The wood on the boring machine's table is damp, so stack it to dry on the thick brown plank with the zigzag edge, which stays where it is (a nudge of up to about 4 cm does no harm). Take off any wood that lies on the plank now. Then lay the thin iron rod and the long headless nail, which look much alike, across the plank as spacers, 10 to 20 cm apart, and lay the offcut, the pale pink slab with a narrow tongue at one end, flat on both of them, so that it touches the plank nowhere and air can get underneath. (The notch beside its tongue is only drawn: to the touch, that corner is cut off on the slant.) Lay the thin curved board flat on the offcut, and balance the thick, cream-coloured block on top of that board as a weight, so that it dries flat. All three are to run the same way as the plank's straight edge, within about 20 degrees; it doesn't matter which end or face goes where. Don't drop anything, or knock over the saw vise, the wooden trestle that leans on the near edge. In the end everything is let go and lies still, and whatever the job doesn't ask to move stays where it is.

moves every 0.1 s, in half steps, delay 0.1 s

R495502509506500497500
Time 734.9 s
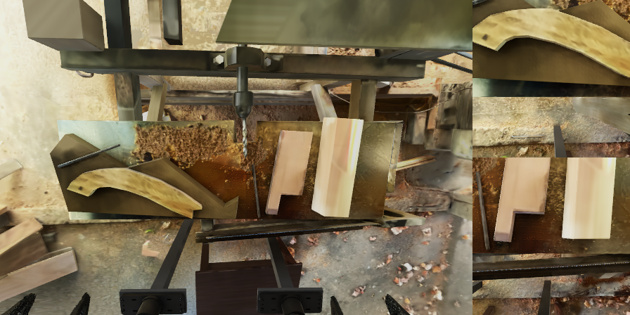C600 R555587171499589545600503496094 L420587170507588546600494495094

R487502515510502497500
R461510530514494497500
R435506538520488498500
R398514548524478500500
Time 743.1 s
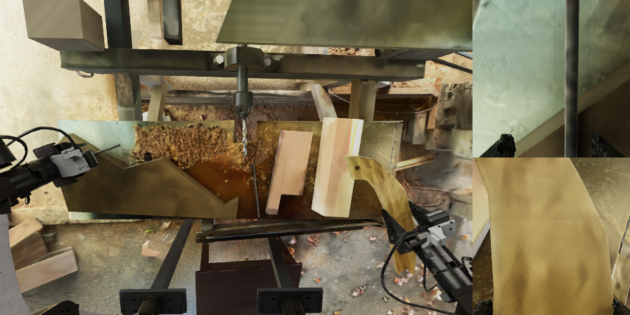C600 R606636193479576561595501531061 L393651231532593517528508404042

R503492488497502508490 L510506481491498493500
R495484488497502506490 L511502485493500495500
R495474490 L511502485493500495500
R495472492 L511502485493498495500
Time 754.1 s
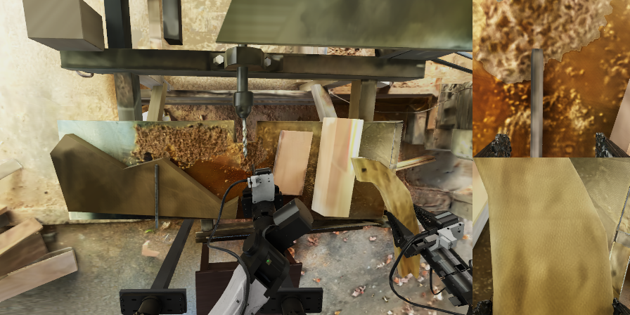C600 R605635192477577560595506530061 L514655198505591540599491509047

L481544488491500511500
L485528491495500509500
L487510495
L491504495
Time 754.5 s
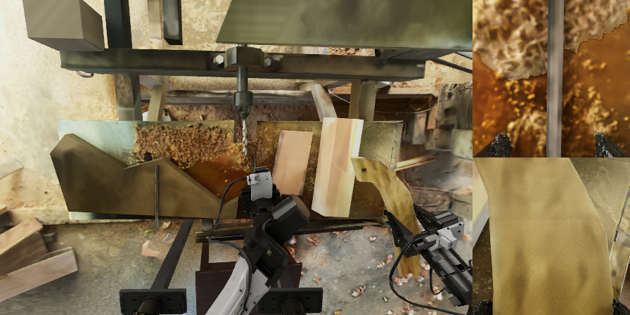C600 R605635192477577560595506530061 L512660197502593538599494510047

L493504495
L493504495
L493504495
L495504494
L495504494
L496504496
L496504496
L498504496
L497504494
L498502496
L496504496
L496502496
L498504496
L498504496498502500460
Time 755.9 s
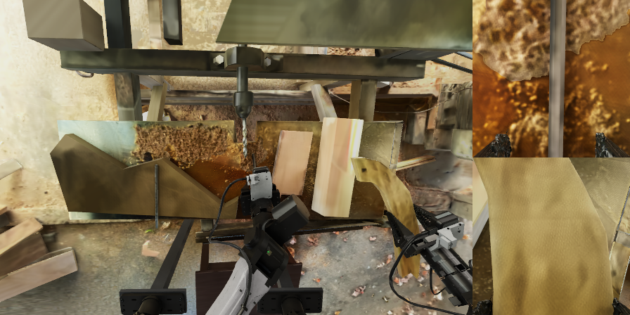C600 R605635192477577560595506530061 L512660197501592538599495510047

L500504498500502500460
L500506498498502500473
L504500496498502498493
L503502494496502498494
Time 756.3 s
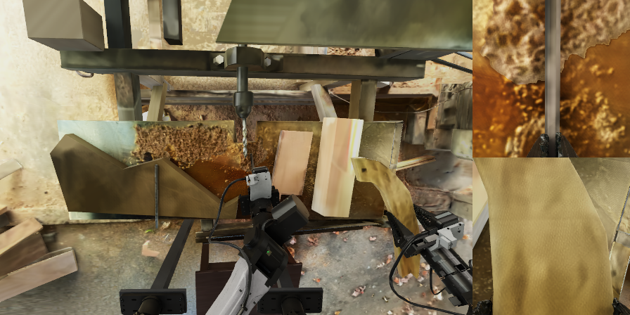C600 R605635192477577560595506530061 L512660197500592539599496510006

L503504492496502498494
L501466492496502498494
L501428490
L503400490496504496494
L507374491497504494494
L499376494499510488494
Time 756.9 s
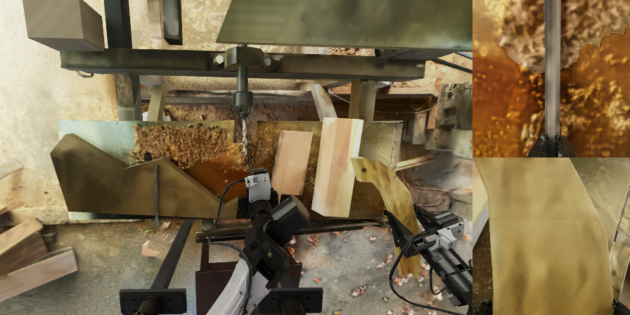C600 R605635192477577560595506530061 L510657196496593535600500510006

L483388492499516486494
L463394495504522484494
L448400507510522479494
L433412512512522479494
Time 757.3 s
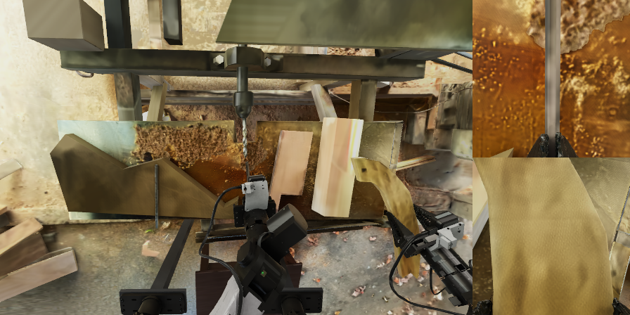C600 R605635192477577560595506530061 L502648192499595532600500503006

L431418514514524479494
L422424507514526481494
L414430504514528481494
L422432507516524480494
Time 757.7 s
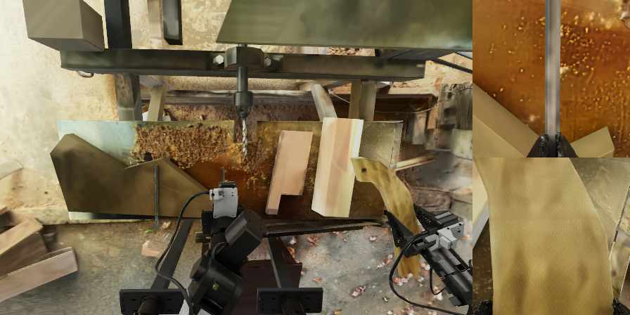C600 R605635192477577560595506530061 L483645189503596529600499495006

L435430514518518480494
L474446525520514480494
L501464528520510482494
L519500526517508484494
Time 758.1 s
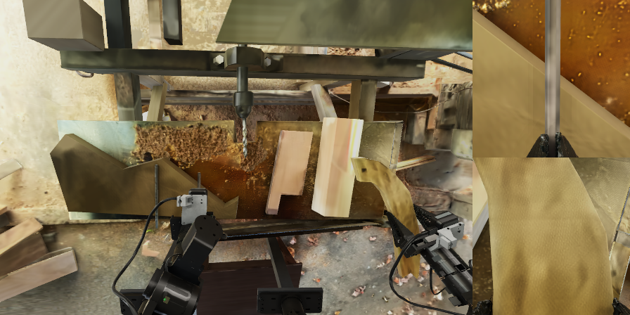C600 R605635192477577560595506530061 L470644188505595530600498491006

L522524524511506487494
L514520523509500491494
L510514523507496493494
L510498523509496493494
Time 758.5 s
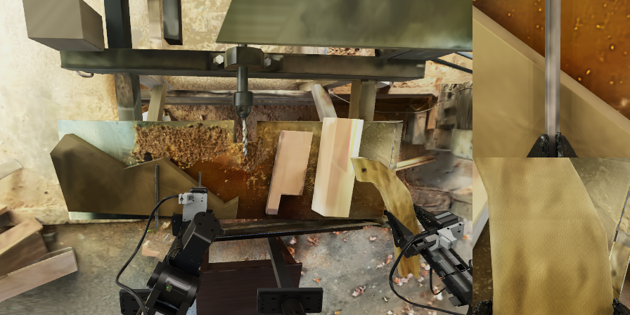C600 R605635192477577560595506530061 L470650187505595530599498490006

L510492521507498493494
L510490519505498493494
L510490517505498493494
L510490517505498493494
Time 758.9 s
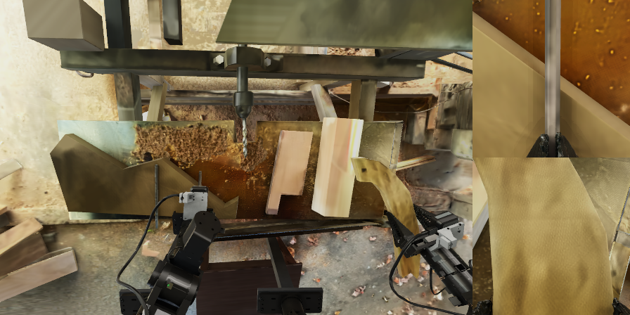C600 R605635192477577560595506530061 L470650187506595531599497490006

L510490517505498493494
L510490517505498493494
L509490515505498493494
L507490513503498494494
L507488511504498496494
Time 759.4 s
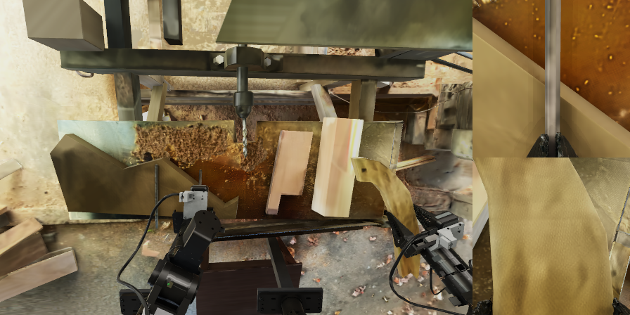C600 R605635192477577560595506530061 L470651188506595532599497490006

L507488509
L507488507
L507490507
L504492504
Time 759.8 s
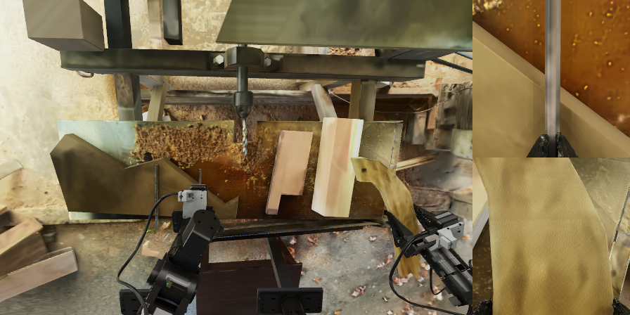C600 R605635192477577560595506530061 L470650189507594533600496491006

L504494502
L502496500
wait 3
L502504502
L503510506502500498494
L502510504502500498540
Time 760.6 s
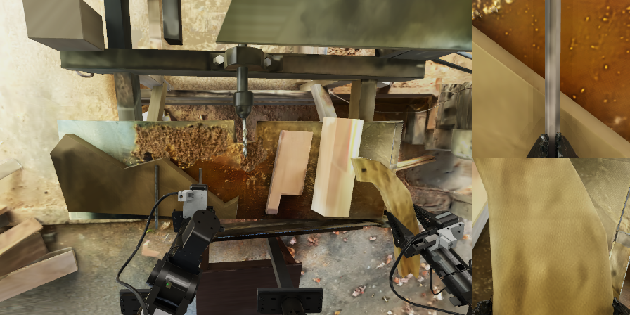C600 R605635192477577560595506530061 L471650190507594533600495491006

L502510502502500500540
L499482488498498500528
L498452478498496500500
L491422467498494502500
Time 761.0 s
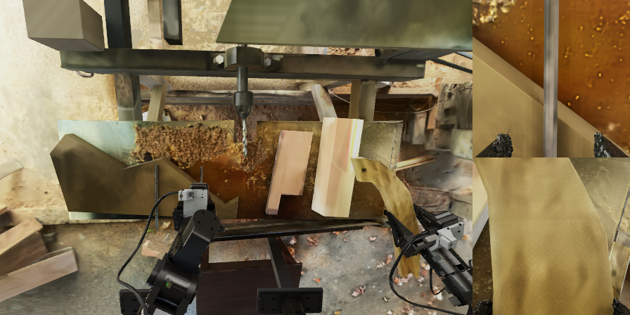C600 R605635192477577560595506530061 L471649190508594534600494492046

L482398457498494504500
L499390464504496502500
L515400472508498499500
L557446505514500495540
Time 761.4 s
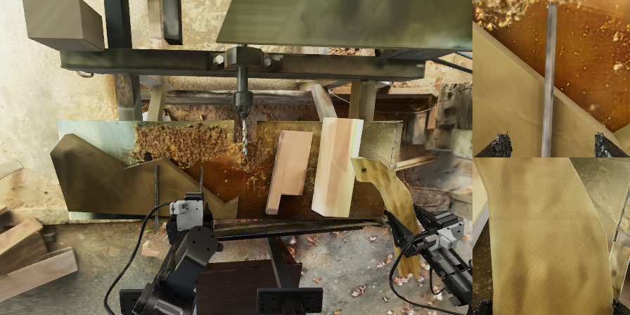C600 R605635192477577560595506530061 L474633189511592539599491494046

L588482534517500490540
L619504553521500486527
L643520569524500482508
L653520570526498479500
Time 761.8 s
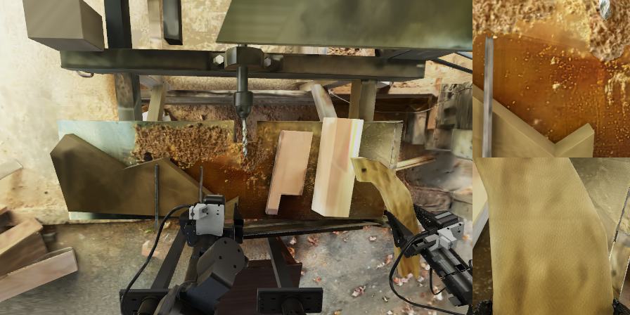C600 R605635192477577560595506530061 L491633195518587545598484491092

L658510574528498477500
L656504576528498477500
L652506574528498477500
L635510566524496480500
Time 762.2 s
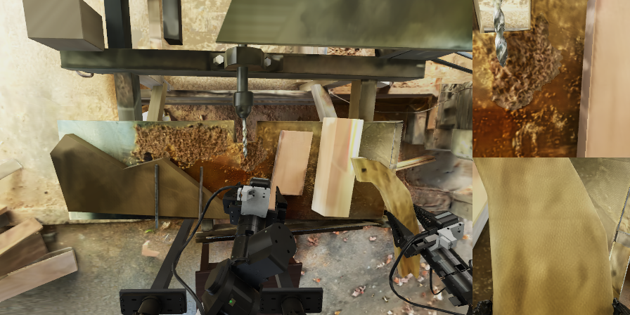C600 R605635192477577560595506530061 L517636206530579553595473486092

L620514561522496482500
L578550543515496491500
L541588526510496497500
L511600509504496504500
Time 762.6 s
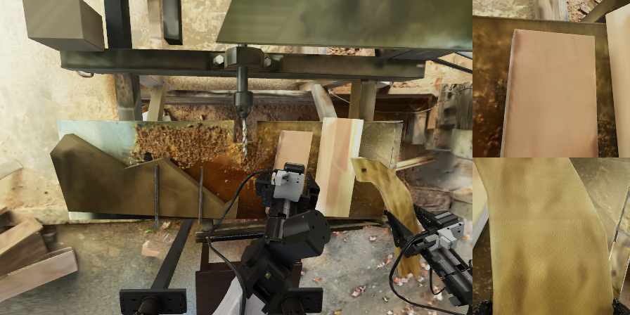C600 R605635192477577560595506530061 L532642213536573558593467484092

L498598502503496506500
L497582492499502508500
L499566486499506508500
L501548488499506506500
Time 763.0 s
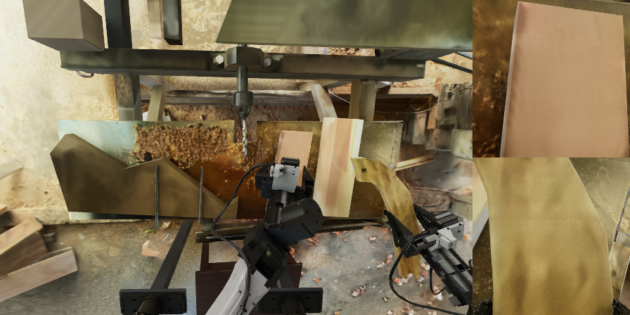C600 R605635192477577560595506530061 L532652213534574558594468485092

L501540488499506506500
L501536490501506506500
L501536490499506506500
L499536488499506506500
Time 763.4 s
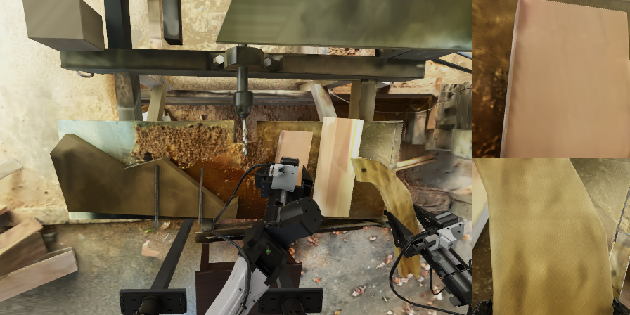C600 R605635192477577560595506530061 L532653213535574558594468485092

L499538488499506508500
L499534488499504506500
L501524492498504504500
L503508494
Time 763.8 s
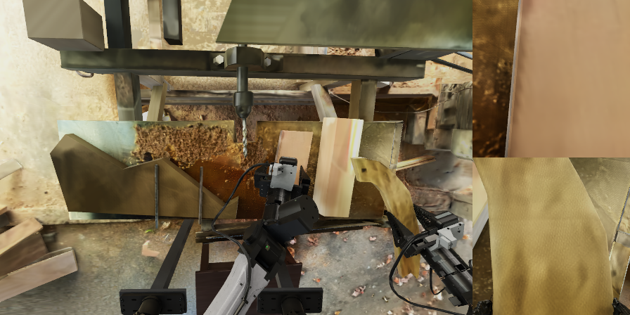C600 R605635192477577560595506530061 L531658212533576556594471484092

L504496500
L502494502
L500494500
L500496500
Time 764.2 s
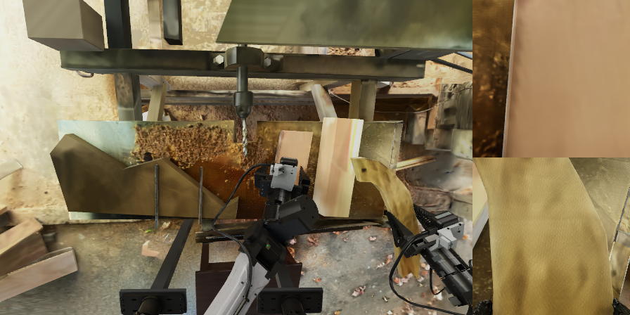C600 R605635192477577560595506530061 L532658212534575556594471483092

L500496500
hold
L500496500
L500496500
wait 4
L510496499
L522494498502502500500
L532494497
L538494498502502498500
L524504498
L506512499
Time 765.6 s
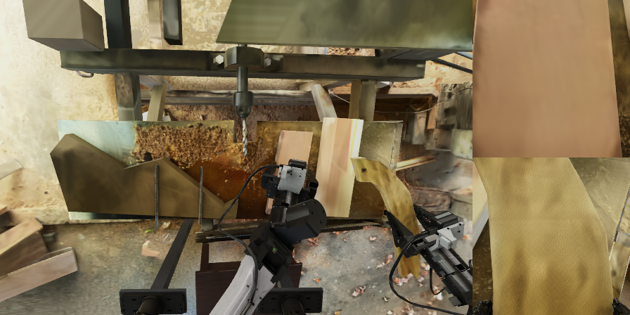C600 R605635192477577560595506530061 L537656211537573557593469480092

L500512500
L500508500
L500508500
L500508500
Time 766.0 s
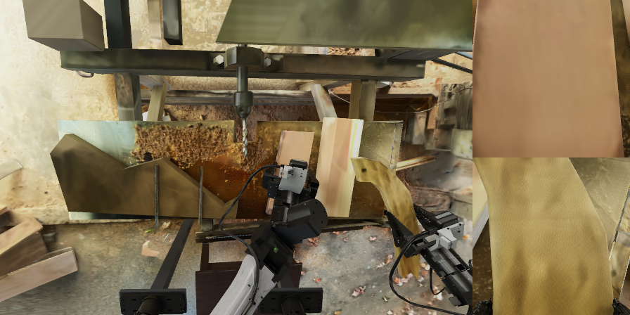C600 R605635192477577560595506530061 L537656211537574557593469480092

L500508500
L500506500
hold
hold
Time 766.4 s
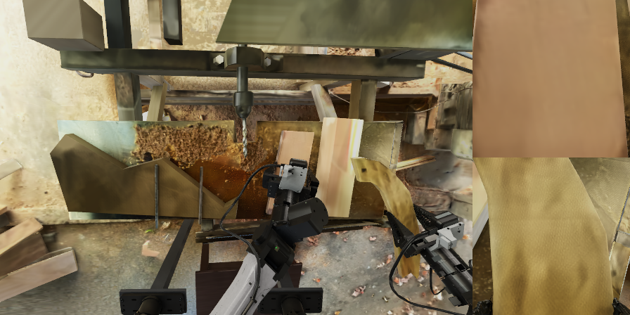C600 R605635192477577560595506530061 L537657211536575556593470481092

hold
hold
L496498502503502508500
L494498503503502516500
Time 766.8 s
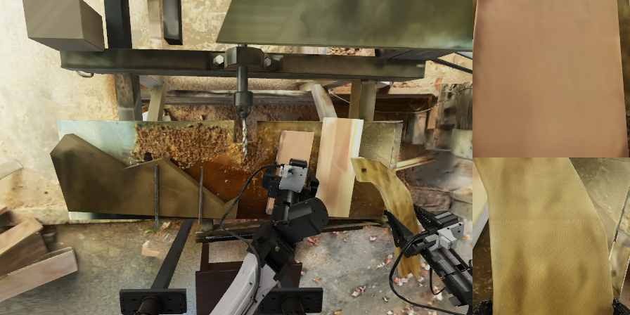C600 R605635192477577560595506530061 L537657211535575556594470481092

L492502501504502526500
L490508497505502534500
L491512495505502536500
L496512496505504536500
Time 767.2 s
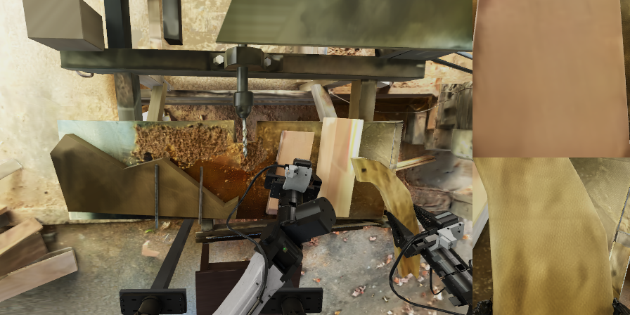C600 R605635192477577560595506530061 L537657211526577558596481481093

L500520498507504531500
L504528498507504528500
L502530498504504522500
L502528498501504516500
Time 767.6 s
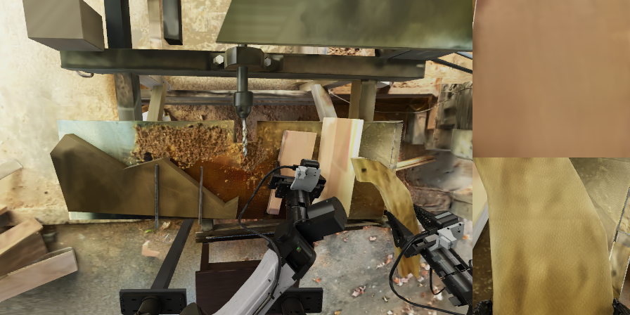C600 R605635192477577560595506530061 L538660212517578560598493481093

L509492507506504503482
L518456516514502495482
L516456517513502493485
L513460515511502493485
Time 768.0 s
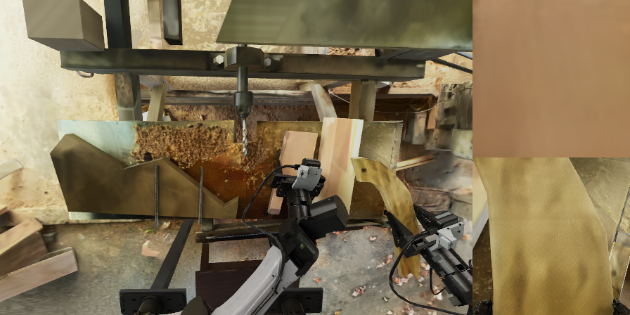C600 R605635192477577560595506530061 L539661212516578561598495480091

L509430515513502493485
L505400516513502493490
L507370515513504491490
L511340515513506489490
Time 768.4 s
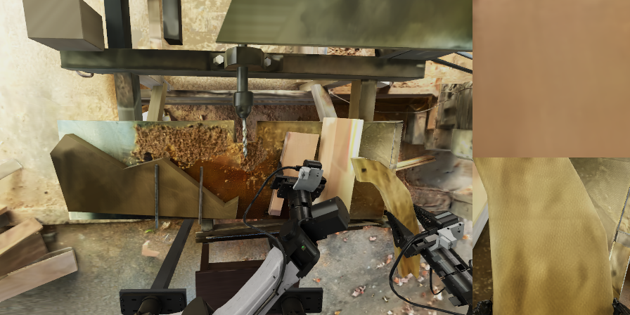C600 R605635192477577560595506530061 L539660211515579560598496480091

L510334521516516480490
L504344524518522476490
L486368517518528480490
L484372522522530478490
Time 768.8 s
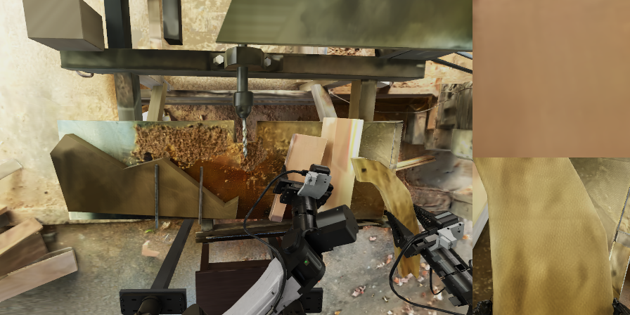C600 R605635192477577560595506530061 L539651209522579557596494472091

L475372528526534477490
L471366531528536477490
L466362525530542477490
L466360519530548477490
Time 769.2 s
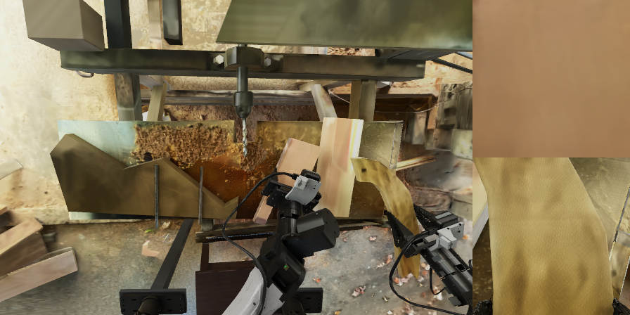C600 R605635192477577560595506530061 L530649208530580552590494457091

L457364508532560477490
L448368503532570479490
L425378489532584481490
L408384481535598483490
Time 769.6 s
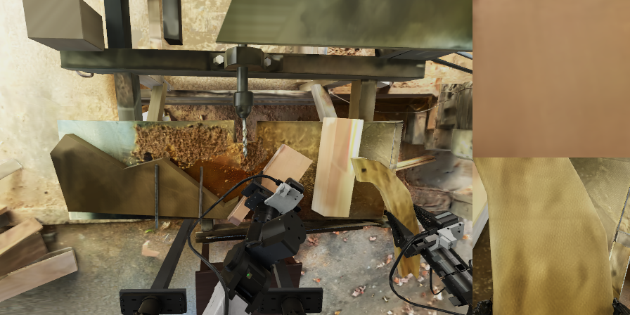C600 R605635192477577560595506530061 L516645205543580541575493435091

L380404459529606483490
L362422441523612484490
L368422446523606486490
L379420451525600486490
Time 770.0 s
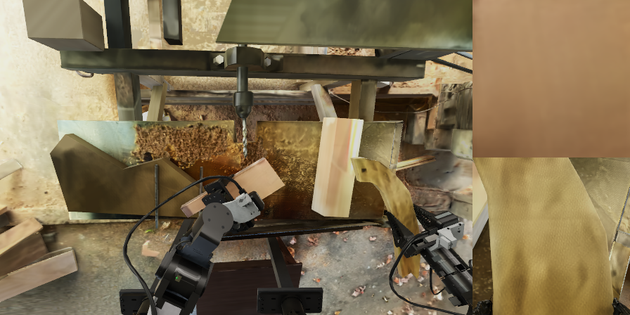C600 R605635192477577560595506530061 L491640204558579520542492410091

L401442449517588484490
L413456448510580483490
L425456453508572483490
L431466452504566484490
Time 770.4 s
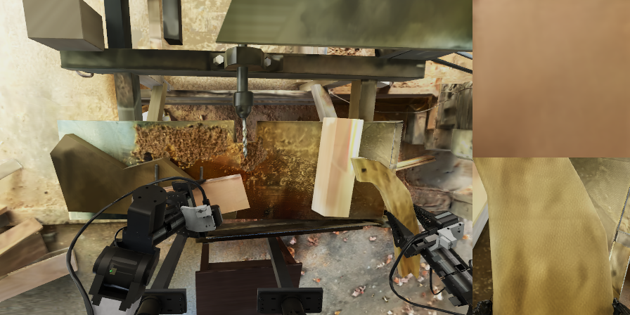C600 R605635192477577560595506530061 L473638203561579502509495401091

L431474454502560484490
L431474454500554484490
L441490467503544488490
L452506476503534492490
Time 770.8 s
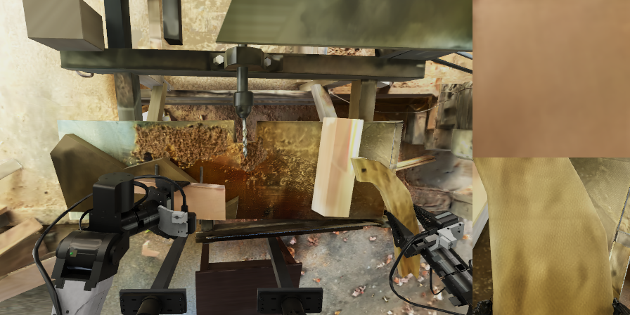C600 R605635192477577560595506530061 L461639203559580489485497401091

L476530478501520490490
L492546481499510490490
L496540474491502493490
L493534469484496496490
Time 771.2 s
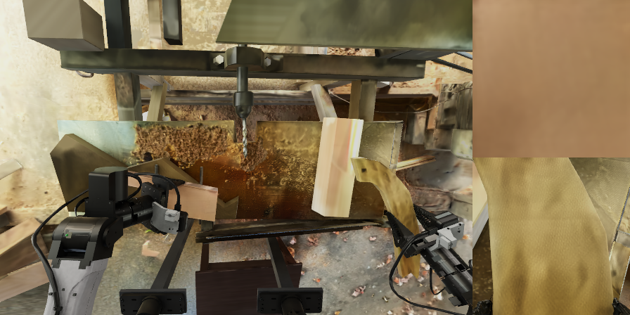C600 R605635192477577560595506530061 L458647202558580483478496403091

L494514474487496495490
L496500478491496493490
L498492480493496491490
L498492480493496491490
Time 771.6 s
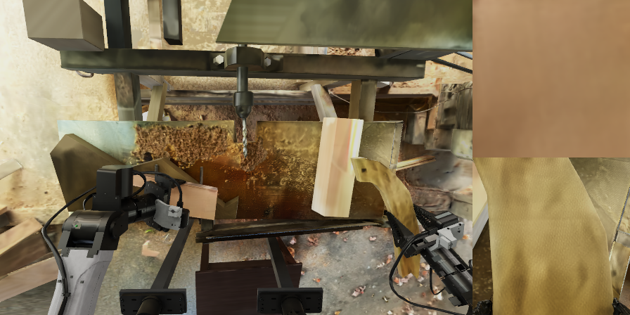C600 R605635192477577560595506530061 L458650201556581481478493403091

L498492480493496491490
L498492480493496491490
L498492482495498492490
L501490486497498494490
L501488490
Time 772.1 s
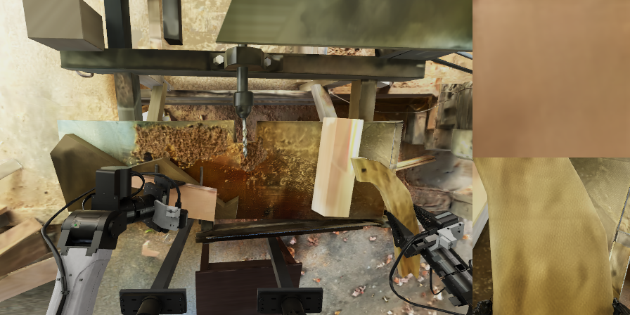C600 R605635192477577560595506530061 L457650199559578480480491403091

L501488494
L500488496
L500488496
L500488498
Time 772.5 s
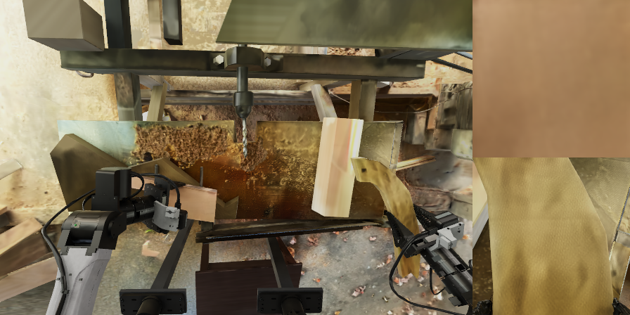C600 R605635192477577560595506530061 L457651199560578480480491403091

L500488498
L500490500
L500492500
hold
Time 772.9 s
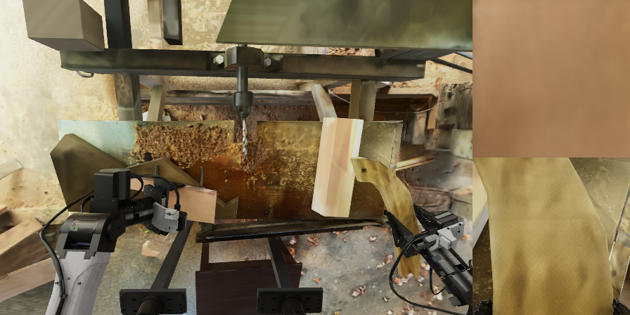C600 R605635192477577560595506530061 L457649198560578481480491402091

hold
hold
hold
L500498504
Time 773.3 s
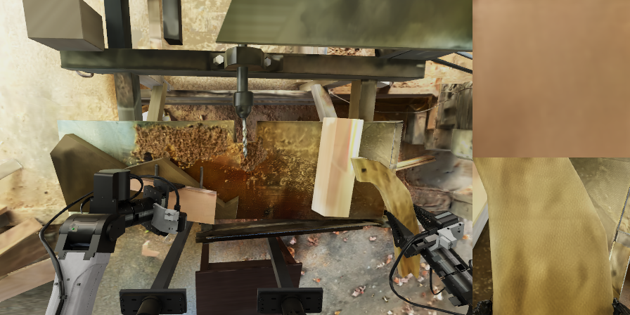C600 R605635191477577560595506530061 L457649198559578480480491403090

L500498504
L500498504
L500498504
L500498504
L500500504
L500512504
L500524502500500500490
R488498503504496496490 L500524502
R474494506505494493490 L500524500
R448494505503492494490 L500524500498500500514
R429484511505490491490 L500524500
R399476515505484487490 L500524500
R381478517505482487490 L500524500
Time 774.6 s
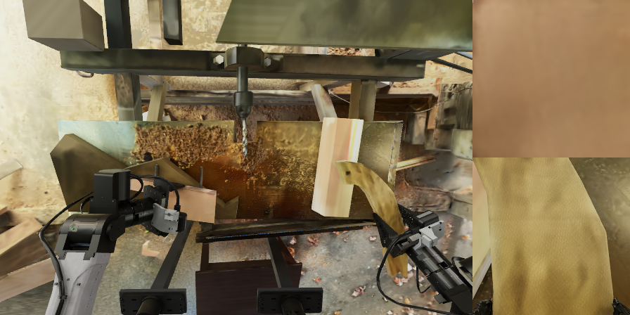C600 R594637191472577557593508535061 L457649198559578480480491403092

R365484515505478487490 L500522500
R359488515505478489490 L500522500
R357488517507478489490 L492494497498502500500
R359486521507480491490 L481464494496504502500
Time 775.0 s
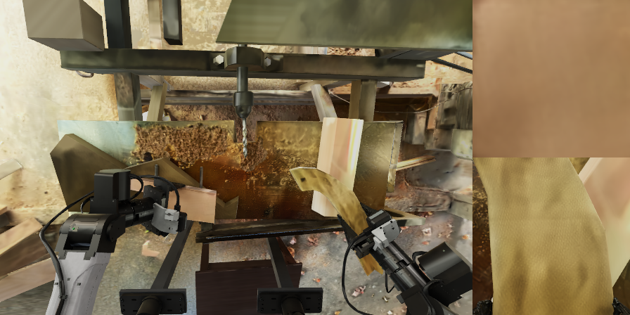C600 R567636191463578551586507551061 L457649198559578480479491403092

R360484523509480491490 L465438493496504502500
R362484525509482491490 L449414491494504505500
R360484525511482493490 L433406496496496504500
R358482527511482493490 L423402497496488504500
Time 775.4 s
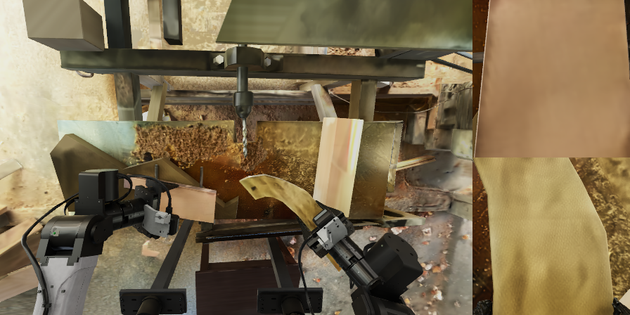C600 R541636192455578543576507565061 L452641201560578482479494402093

R355480540514482495490 L405418489494462501500
R352476552516482495490 L388432484496438496500
R350476552516482497490 L363434473495418494500
R346476555516482497490 L351436470495406494500
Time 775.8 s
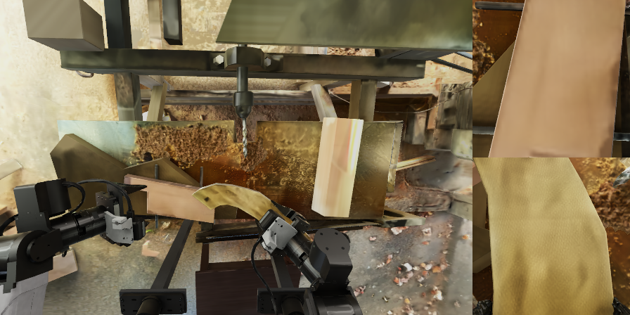C600 R514636193449579535563507578061 L432632199563578498505493400093

R344480549516480499490 L343438475500404496500
R340480545516480499490 L343442477500404498500
R343488535510480497490 L337440479500406504500
R346492525506478495490 L328438484503406508500
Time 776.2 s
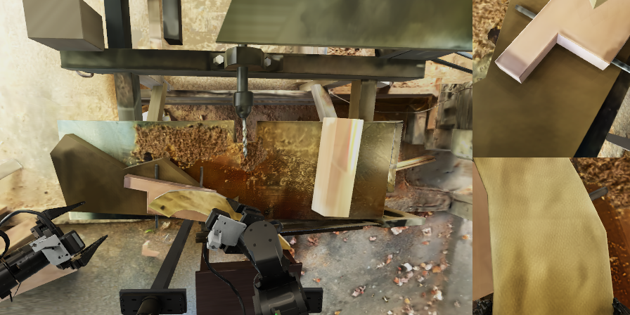C600 R487636195444579525548507587061 L404624191556578529553494415093

R356490526508480495490 L351454480499418508500
R370492524508482497490 L372464480497430506500
R399498536514490501490 L414470486499452506500
R422506549518496504490 L441472491501466506500
